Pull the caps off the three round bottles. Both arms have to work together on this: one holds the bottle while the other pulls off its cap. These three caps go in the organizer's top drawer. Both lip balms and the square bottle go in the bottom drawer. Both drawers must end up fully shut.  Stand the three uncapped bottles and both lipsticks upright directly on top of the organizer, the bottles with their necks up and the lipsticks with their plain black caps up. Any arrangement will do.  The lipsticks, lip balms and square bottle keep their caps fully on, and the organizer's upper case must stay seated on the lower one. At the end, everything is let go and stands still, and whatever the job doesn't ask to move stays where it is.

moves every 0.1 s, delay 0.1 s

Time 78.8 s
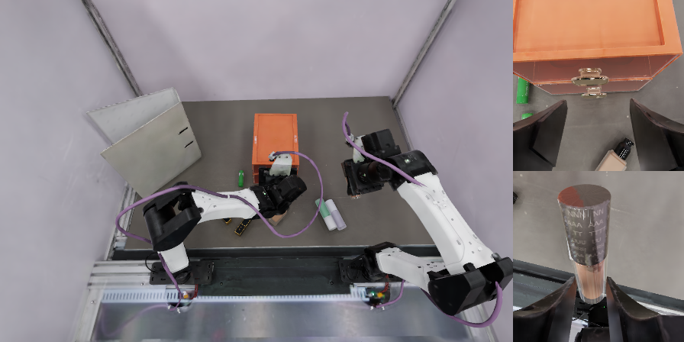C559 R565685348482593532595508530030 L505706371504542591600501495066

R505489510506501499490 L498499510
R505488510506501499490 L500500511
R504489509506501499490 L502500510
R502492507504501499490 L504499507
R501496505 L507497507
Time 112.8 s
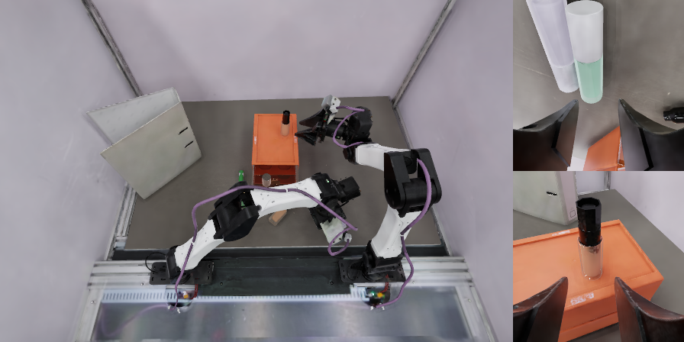C559 R527680407405507530530499596049 L549723348522597506408522469041

L507517506
L508516505
L508515505
L507516505
L506517504
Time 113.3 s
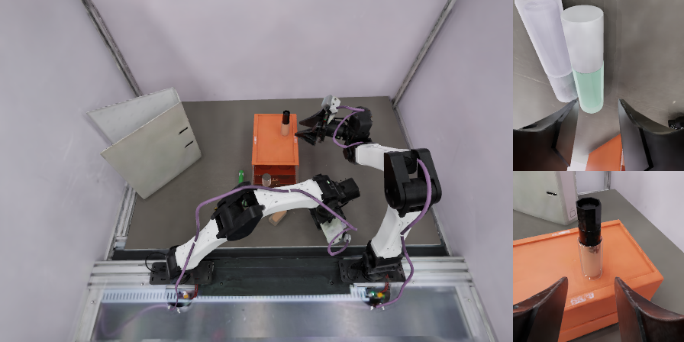C559 R527680407405507530530499596049 L550727348521598505407522469041

L506517504
L505515504
L504513504
L503511503
L502511503
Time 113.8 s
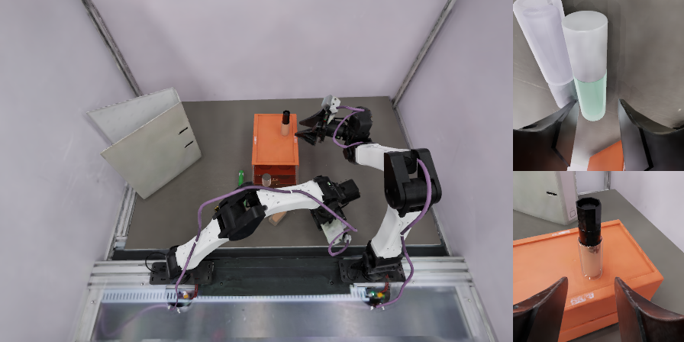C559 R527680407405507530530499596049 L551729348522597505407523469041

L502510503
L502510503
L501510503
L500507502
L500503501
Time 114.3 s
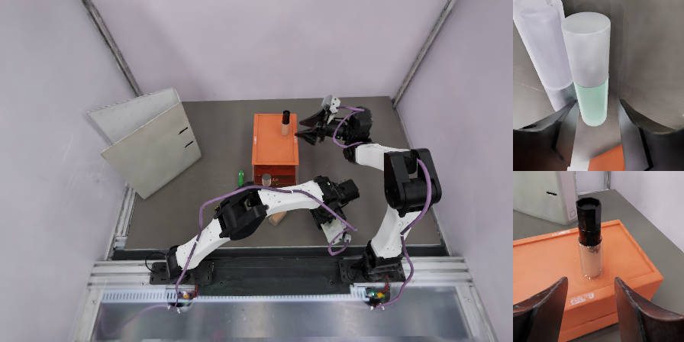C559 R527680407405507530530499596049 L552731349522597505408523469041

hold
hold
hold
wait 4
L501497501501500499460
L503495502501500498460
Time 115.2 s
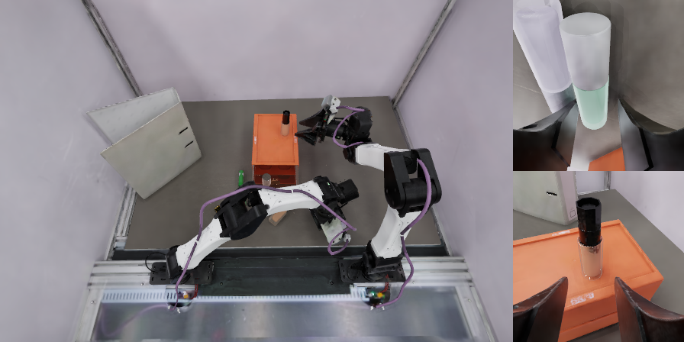C559 R527680407405507530530499596049 L552732350523597505408523469030

L502496502501500499472
L502496501501500499471
L502496501501500499471
L502495501
L498489500
L495483498500500500490
L492469497501499500490
L489455495
L488449495501498499490
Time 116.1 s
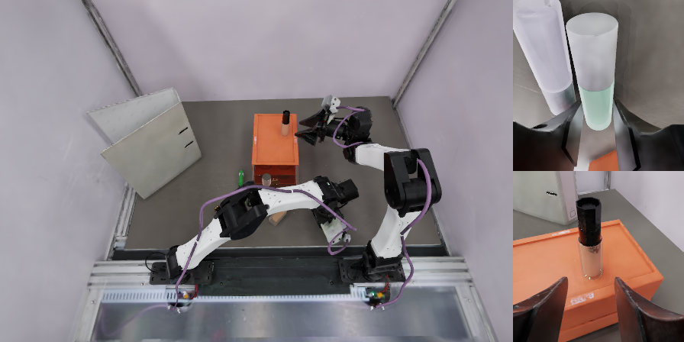C559 R527680407405507530530499596049 L550731349521598504407521469030

R503499493496500500500 L491436496505492494490
R506497486492500499500 L494427497509486489490
R506497484492501499500 L496434498509486488490
R511489478488501499500 L493435497511484488490
R515480472487501499500 L493438498511482488490
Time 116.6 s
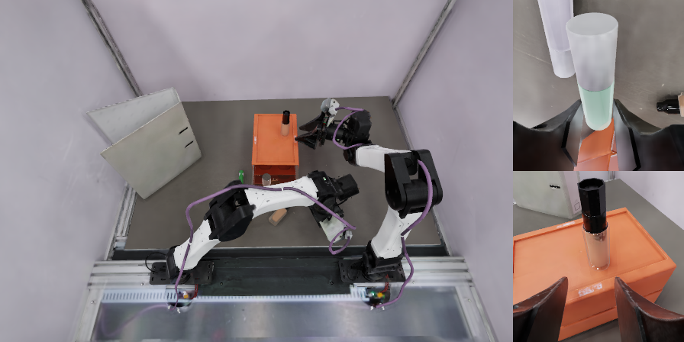C559 R527684403405511529530509595049 L547715347526596510412528462030

R516480473487501499500 L492446500511482489490
R517483473484501499500 L491441502512481488490
R516490473481501499500 L488437503513479487490
R513495475480500499500 L488440504512481488490
R511493476480500499500 L484438503513480487490
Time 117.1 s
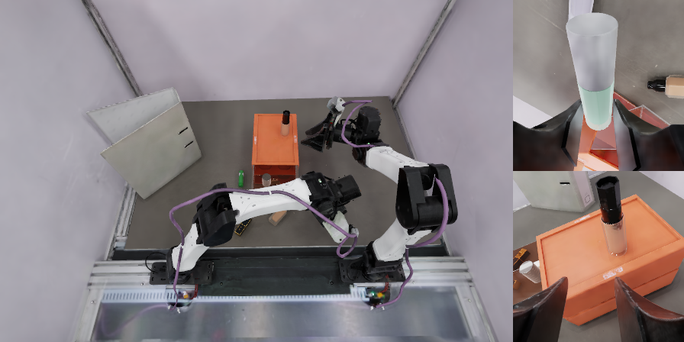C559 R531680396406517528532524592049 L544703347530593523421537452030

R509489477480500500500 L479438503513479487490
R507484482484500500500 L479444503512480489490
R505479485485500500500 L476441504512479488490
R504477487484500500500 L474440505513478488490
R504478489486500501500 L476445506512480489490
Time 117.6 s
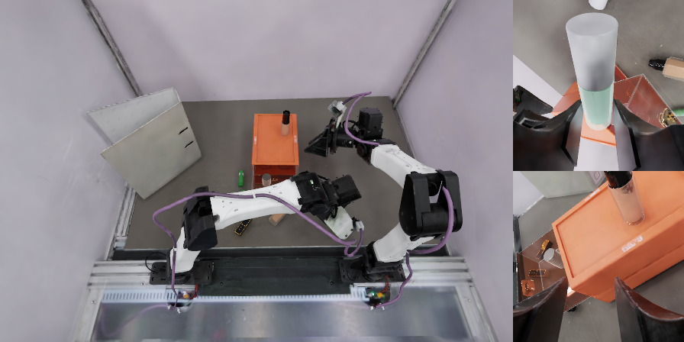C559 R533682389407527523534548581049 L538687347533586539436551442030

R501479489484501501500 L473441506514479487490
R499481489481501501500 L470437506515478485490
R499481491484501501500 L473442506514481486490
R496482493483502500500 L468441507515479485490
R494488493479502500500 L464443507516478485490
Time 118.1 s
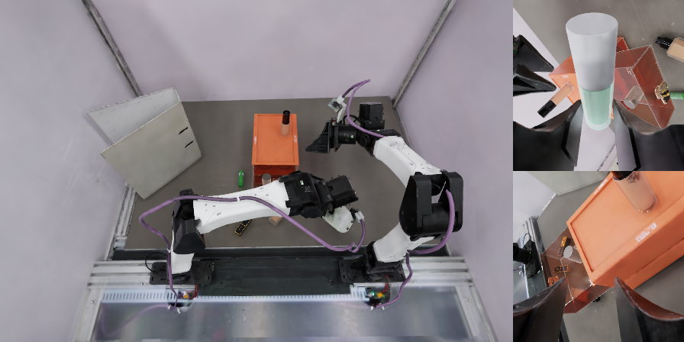C559 R534679386407532518535563569049 L530674348532578554452562438030

R494491494482502500500 L469454507514480488490
R490491494480501500500 L464456506515479488490
R487491493478501500500 L460457507516477487490
R483488493475501501500 L452459508518475485490
R481487492473501501500 L448459508520473484490
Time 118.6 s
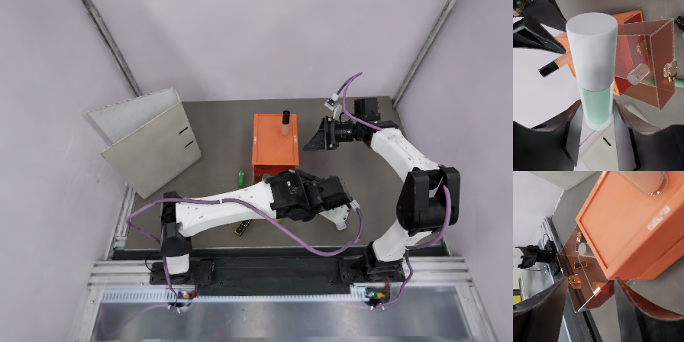C559 R531679385407536512536577553049 L521665349527569567469572438030

R480487489471502502500 L445464508521473482490
R479486488471502502500 L447469508522472481490
R478484484471502503500 L448483507522473481490
R477482482472501503500 L451490506523473480490
R483483486479501503500 L465489505520479482490
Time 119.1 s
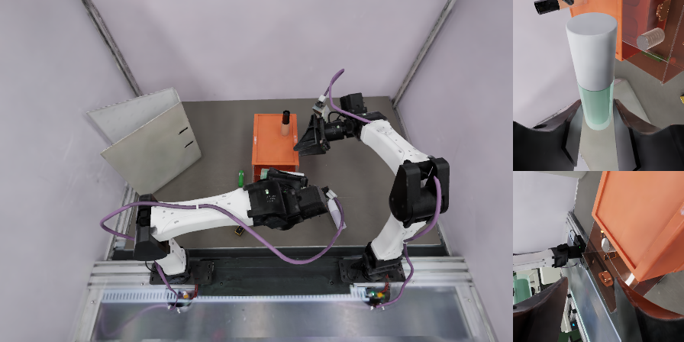C559 R522679380407537499536591520049 L500663351512553584493585447030

R484480484481500504500 L469492504520481481490
R484478480482499505500 L471496503520481480490
R484477479483499506500 L470500502519482482490
R482474470482497508500 L470504502520482482490
R482471462482496509500 L472506501521482481490
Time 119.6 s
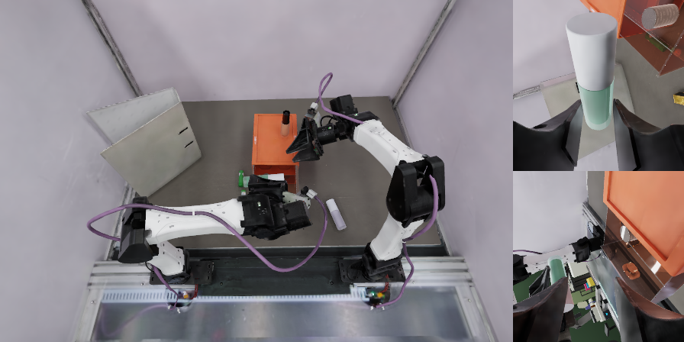C559 R516678374407536492536593499049 L488670350501542591510590458030

R484470458483495509500 L473507501521483482490
R487466459487495509500 L482496501518487484490
R490465465491496510500 L490486502516491487490
R494469470494496509500 L495480503513495491490
R495473474495496508500 L496480502512496495490
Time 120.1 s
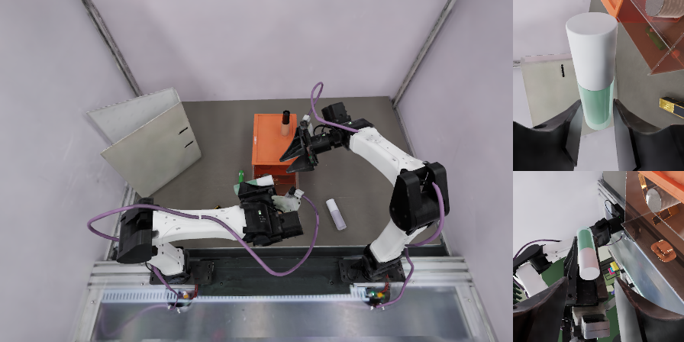C559 R511674362406529484532593482049 L482677350493535594526591468030

R496475478497496507500 L496481502511497497490
R496477480497497507500 L496481502511497497490
R497478481498497507500 L497482502510498498490
R498478482499497507500 L497484502508499499490
R498478483500496507500 L498487502506499499490
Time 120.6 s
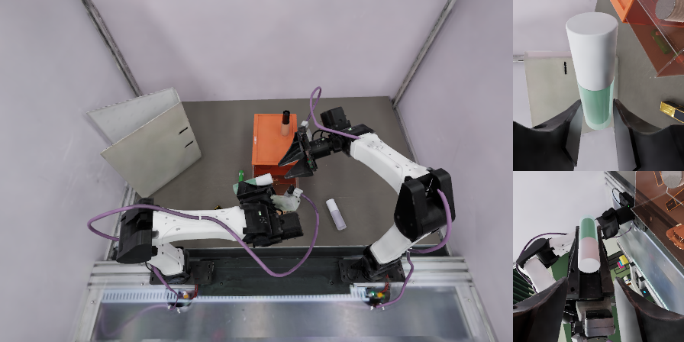C559 R510672357406527481531592477049 L481675350492530595529592473030

R498478483500496507500 L499490502504499499490
R499480486500496506500 L499493501
R500481488501497506500 L500495501
R501482490501497506500 L500497500
R501482490502497505500
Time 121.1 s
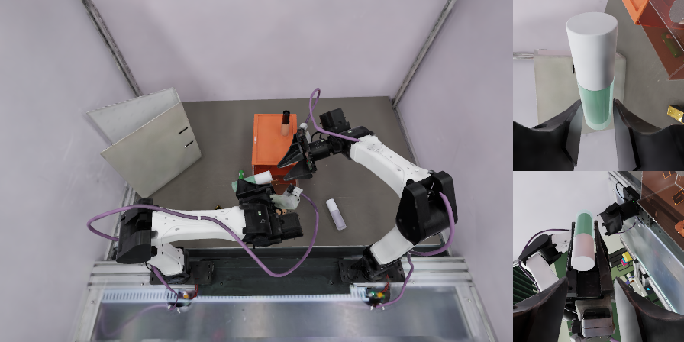C559 R509671355405525480530592475049 L481672350492525596529593478030

R501482490502497505500
R501483490502497505500
R501484491502498505500
R500489494501498504500
R500496497
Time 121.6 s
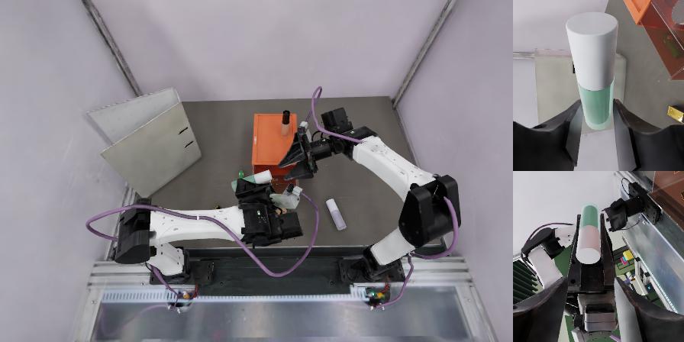C559 R509667353405522479527594478049 L481671350492525596530593478030

hold
R499504502
R499504502
R499504502
R499504502
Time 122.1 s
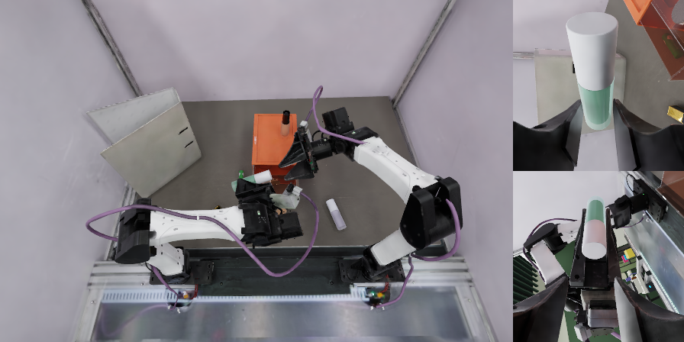C559 R509666352405520478525594478049 L481671350492525596530593478030

R500504502
R500503502
R500503502
R500503502
R500503501
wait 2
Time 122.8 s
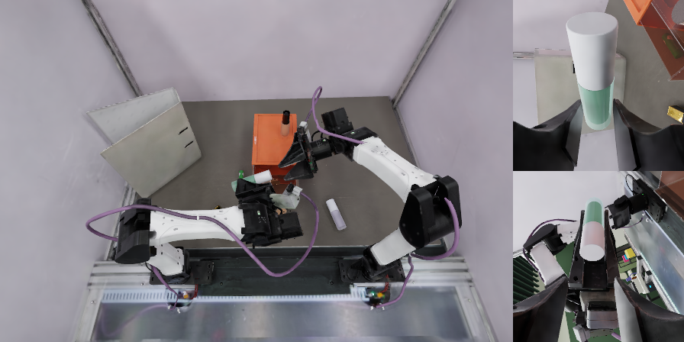C559 R509666353405520478525594477049 L481671350492525596530593478030

hold
R490503498
R482506497
R481505497
R481504500
R483503504502503499500
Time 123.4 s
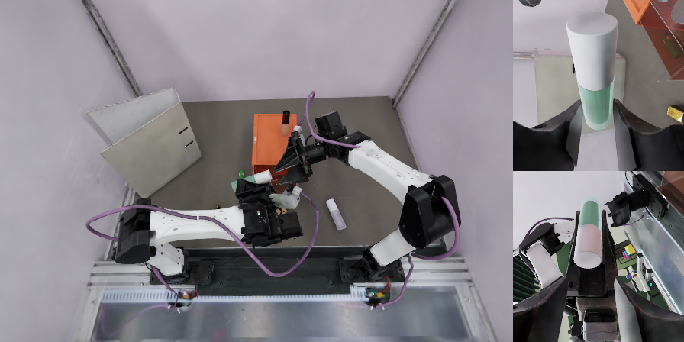C559 R505668350405520475526594477049 L481671350492525596530593478030

R483504504502503499500
R487503504501503499500
R488504505501503499500
R490504506501504499500
R489504505501503499500
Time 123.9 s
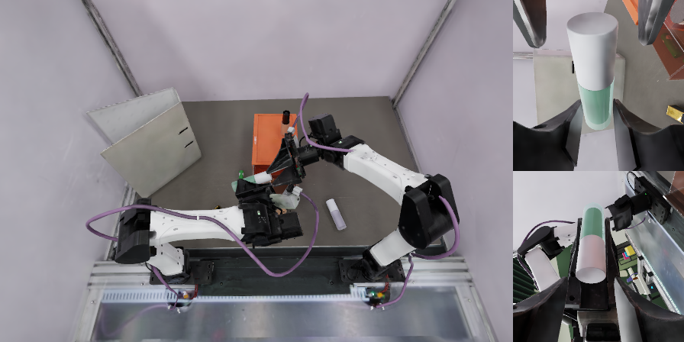C559 R500669349405520475525594477049 L481671350492526596530593478030

R488504504501503499500
R488504504502503499500
R489504504502503499500
R493503505501503499500
R495502506501503499500
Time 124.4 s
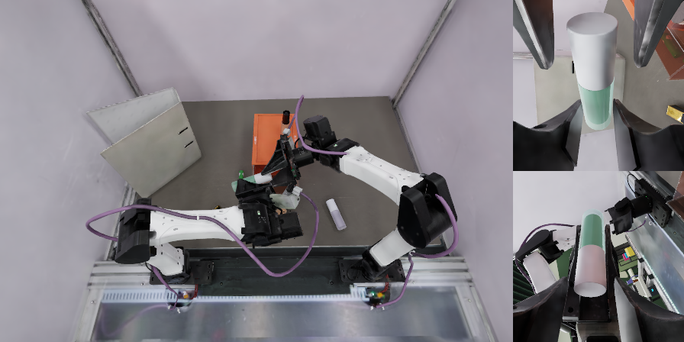C559 R497670349405520475526594477049 L481671350492526596530593478030

R497502506501503499500
R498502505501503499500
R498502505
R498501505
R498501504
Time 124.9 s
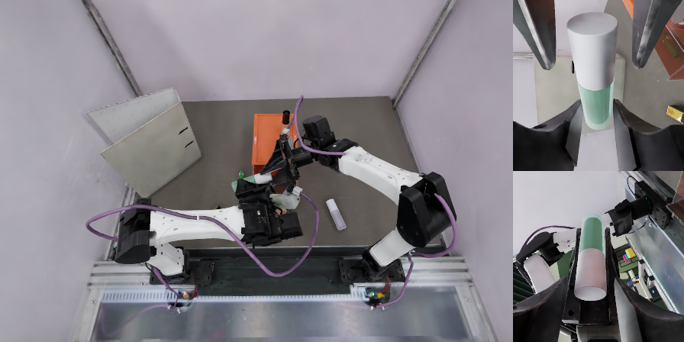C559 R496670350405520477526594476049 L481671350492526596530593478030

R499501502
hold
hold
hold
hold
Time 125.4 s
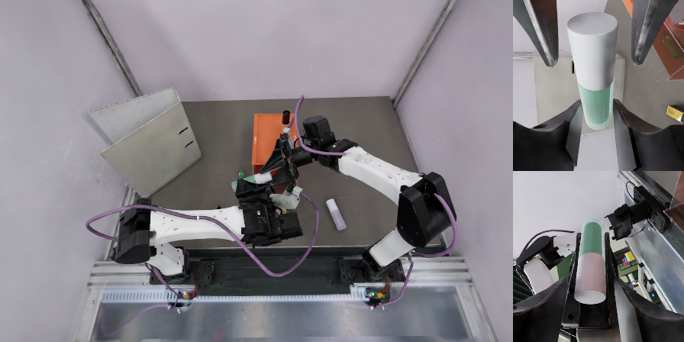C559 R496671350405521478526594477049 L481671350492526596530593478030

hold
R500499499500499501460
R500499500501499501460
R500499500501499501462
R500499500500499500471
R500499499500499500471
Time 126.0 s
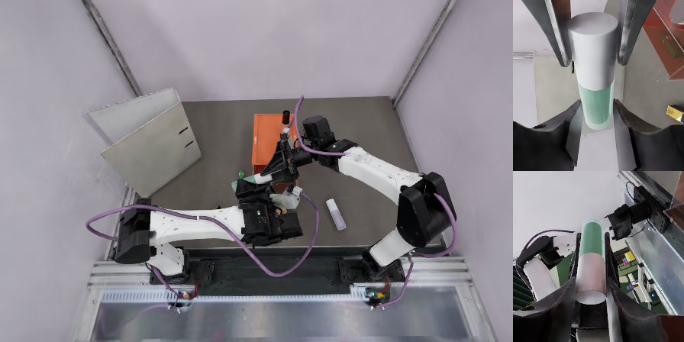C559 R496671350405521478526594477030 L481672350492526596530593478030

R500499499500499500471
hold
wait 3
R508493502501501496490
R515488504502502491490
R522478504504503487490
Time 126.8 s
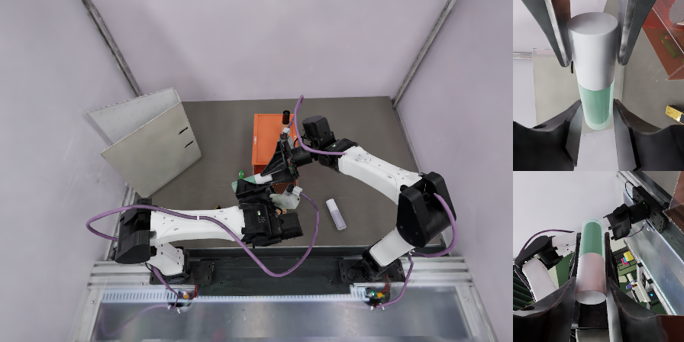C559 R496671350405523478528594478030 L481672350492526596531592478030

R527472502504504485490 L498500500500501503490
R531467502505505486490 L496503500499501506490
R534463501505506487490 L492508498497501510490
R541462503503505491490 L487511498495501514490
R547461506502505495490 L481515498493501518490
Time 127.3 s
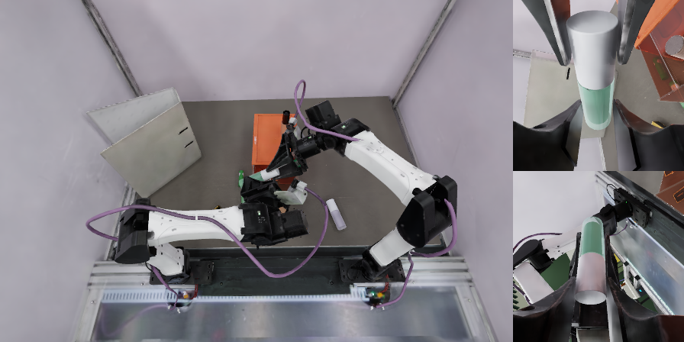C559 R502663350411540480543589484030 L487667350496520598547587484030

R541468506501504499490 L476519499492501522490
R528476503501504501490 L477520498492501522490
R510484497502500503490 L485516497493502516490
R503490492 L495506499497501505490
R503490494
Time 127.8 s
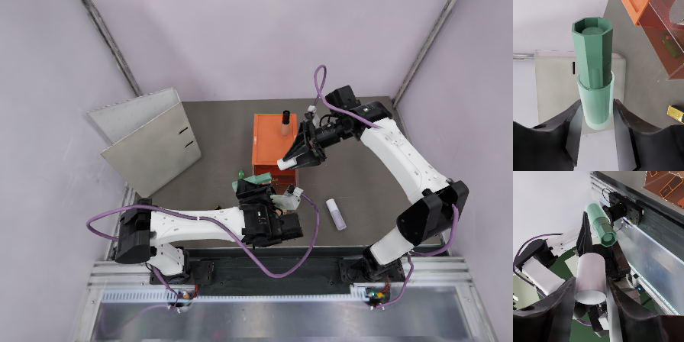C559 R513657354412544485546587482030 L481672350492526596527593477030

R502490496 L502498501501499497490
R502490496 L502497501502499496490
R502491498 L502497501502499495490
R502492499 L502497501502499496490
R501494500 L502497501502499496490
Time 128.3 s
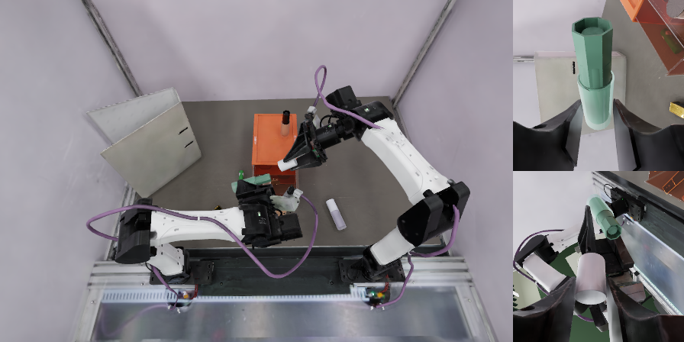C559 R513655352411542484545588483030 L481672350492527596526594476030

R501497501 L502497501502499496490
R500501501 L502497501502499496490
R500502501 L502497501502499497490
R500502501 L501496501
R500502501 L500496501
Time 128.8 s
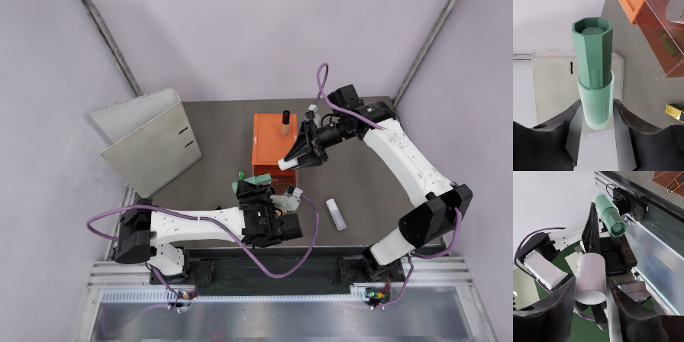C559 R513654352411542485544588484030 L481673350493527596529593476030

R500502501 L500496501
L500496501
L501496501
L501497501
hold
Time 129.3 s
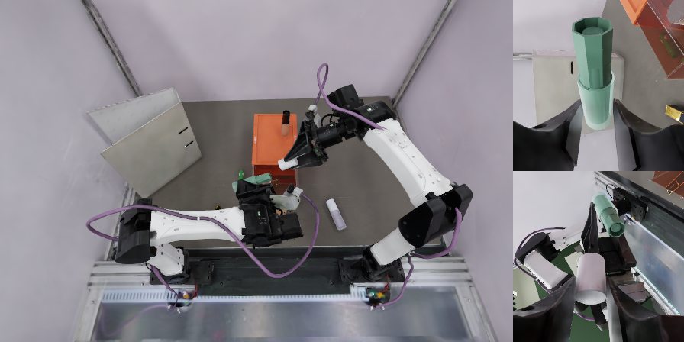C559 R513654352411542485544588484030 L481672350492526596530593478030

hold
hold
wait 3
L498498500497502497490
L495496501495503493490
L491490503492506486490
